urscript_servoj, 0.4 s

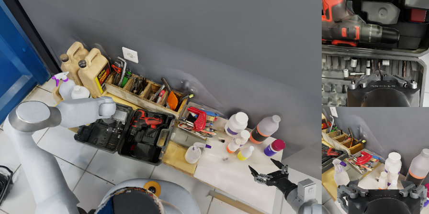R joints -145 49 111 122 56 -29 -46, 297 -452 298, 74 31 -60, 38 -93 -1, 102. L joints -39 -56 112 -87 -42 23 42, 486 233 36, 0 0 -100, -99 13 0, 4. Camera 22 -46 1209, 48 3 -88, 8 -100 1
servoj([-2.5387, 0.8623, 1.9288, 2.1260, 0.9843, -0.5012, -0.7974]) # right
rq_move(0) # right
servoj([-0.6744, -0.9699, 1.9475, -1.5144, -0.7253, 0.4069, 0.7417]) # left
rq_move(245) # left

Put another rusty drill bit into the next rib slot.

servoj([-0.7492, -0.8983, 2.0045, -1.6840, -0.6998, 0.4368, 0.6918]) # left
rq_move(255) # left
